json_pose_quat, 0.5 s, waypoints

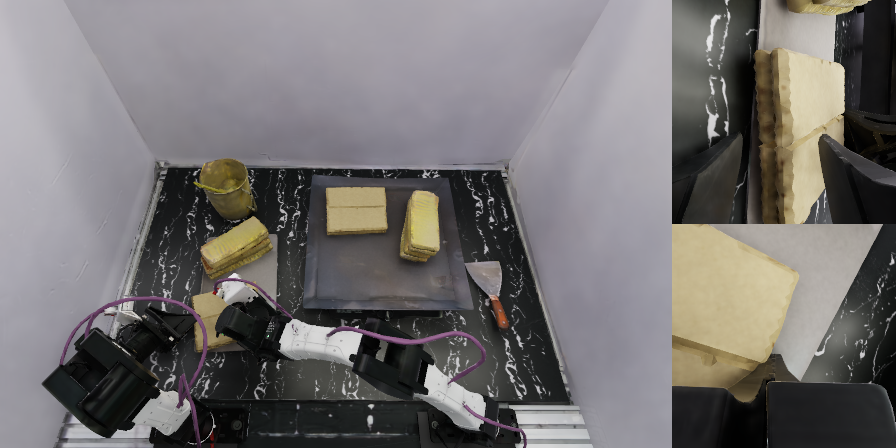R 278 195 27, 78 26 -56, 52 -77 37, 0. L 228 369 37, 83 -43 -34, 10 -49 86, 57. Camera -82 31 985, 53 -2 -85, 0 -100 3
{"right": {"position": [0.278, 0.195, 0.027], "rotation": [0.035, 0.816, 0.339, 0.466], "gripper": 0.000}, "left": {"position": [0.228, 0.369, 0.037], "rotation": [0.421, 0.771, 0.277, 0.390], "gripper": 0.057}}

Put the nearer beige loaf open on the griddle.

{"right": {"position": [0.265, 0.213, 0.022], "rotation": [0.027, 0.818, 0.345, 0.460]}, "left": {"position": [0.227, 0.369, 0.033], "rotation": [0.414, 0.776, 0.283, 0.383]}}
